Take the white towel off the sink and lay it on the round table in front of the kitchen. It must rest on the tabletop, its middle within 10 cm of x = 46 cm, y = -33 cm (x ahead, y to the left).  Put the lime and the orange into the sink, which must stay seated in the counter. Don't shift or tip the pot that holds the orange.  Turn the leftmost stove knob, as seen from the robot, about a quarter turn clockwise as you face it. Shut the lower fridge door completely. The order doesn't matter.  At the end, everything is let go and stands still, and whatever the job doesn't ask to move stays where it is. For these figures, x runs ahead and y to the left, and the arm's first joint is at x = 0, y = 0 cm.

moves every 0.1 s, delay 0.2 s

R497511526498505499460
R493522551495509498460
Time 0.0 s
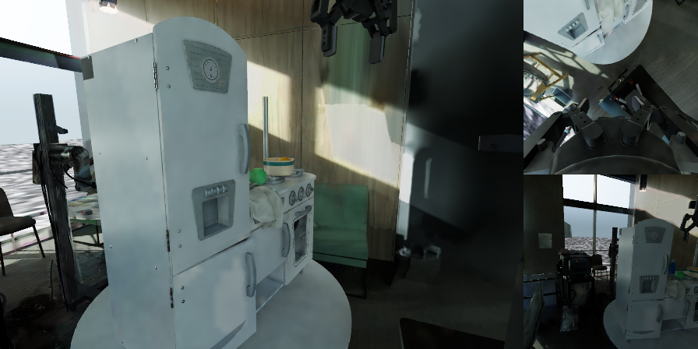C509 R534473358498600500591502541085

R490532576493513496460
R488539592491516496490
R487543600490518495460
R487545604489518495463
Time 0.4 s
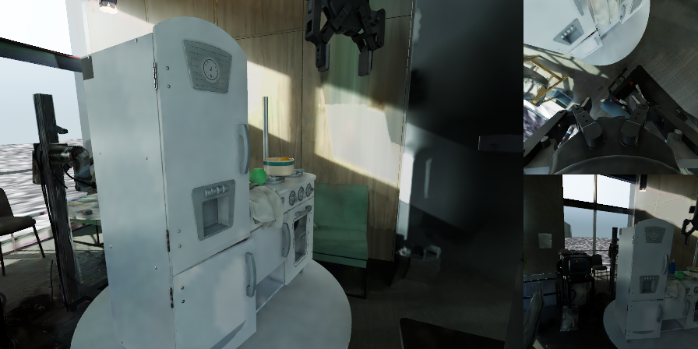C509 R532478371500600496594501534061

R487546606489519495477
R487547606489519496479
R484547605490519496485
R481548604490519496500
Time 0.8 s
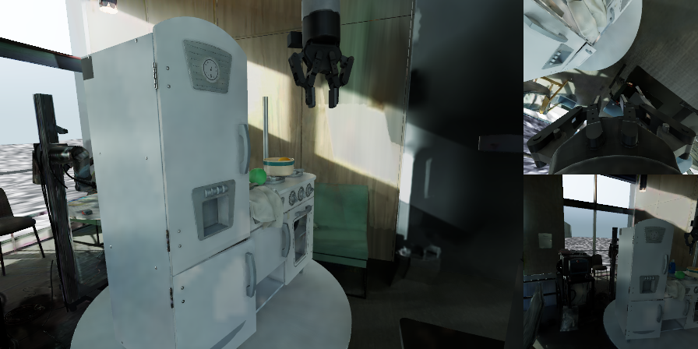C509 R529489399503599486599499517026

R476547602490518496500
R471547600490518496500
R462546595490517496500
R455546591491516496500
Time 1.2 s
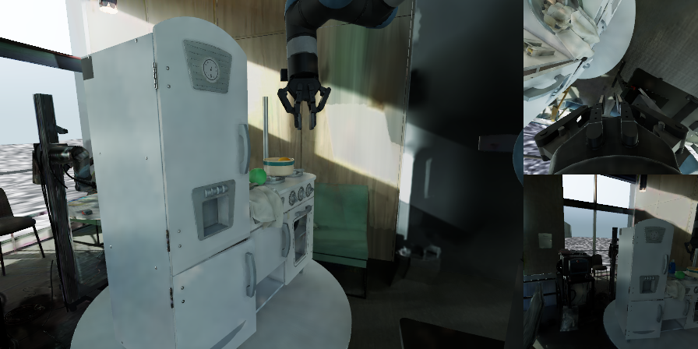C509 R523500424504597478600497502024

R446544584491515496500
R439543578492513496500
R433541569493511497500
R429538561494510497500
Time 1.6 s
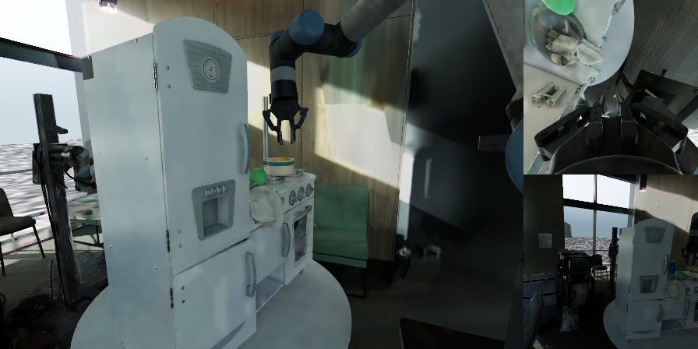C509 R511510445503596471599493490024

R427535550495507498500
R425532542497505499500
R430527532498503499500
R434524525
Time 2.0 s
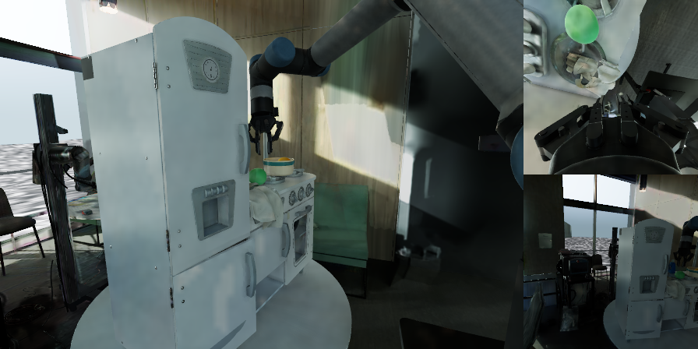C509 R494518459503594467598491483024

R447519517
R459515511
R473510505
R484507502
